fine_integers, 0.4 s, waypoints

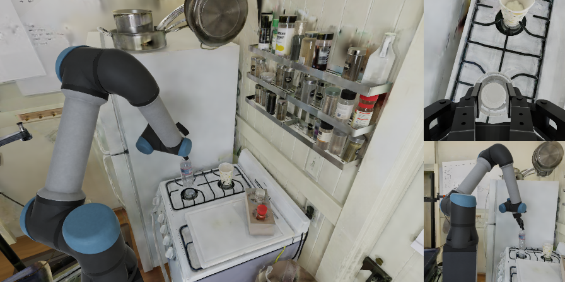R 456 421 277, 42 0 -91, 0 -100 0, 25. Camera 41 -473 999, 46 70 -54, 84 -55 0
45645,42149,27688,30662,-22,6698,2492

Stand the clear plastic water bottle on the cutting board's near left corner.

44117,34613,30838,30645,-44,6925,1
